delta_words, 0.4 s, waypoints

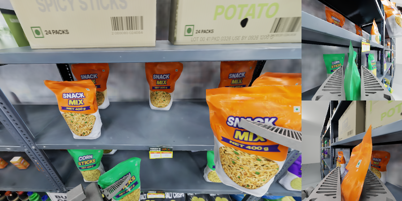R 236 188 243, -83 -7 55, 55 -1 83, 65. L -129 552 314, 79 -10 61, 61 -2 -79, 48. Base. Camera 420, -1 50 87, 100 2 0

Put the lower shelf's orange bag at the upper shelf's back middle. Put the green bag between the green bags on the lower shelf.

R right 0 close 6 L right 62 down 4 away 83 cw 9 close 5 B500500500
